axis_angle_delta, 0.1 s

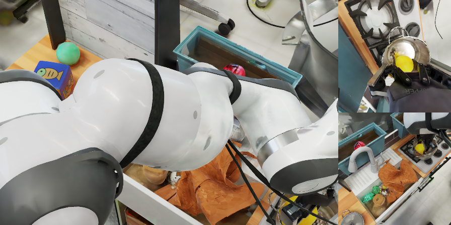R 651 -375 63, 0 0 -100, -96 29 0, 60. Camera 179 -400 941, 47 35 -81, 60 -80 0

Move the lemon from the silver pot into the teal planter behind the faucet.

position: -0.1 0.1 -0.1; rotation: 0.52 0.86 0.00 0.7; gripper: 2.0
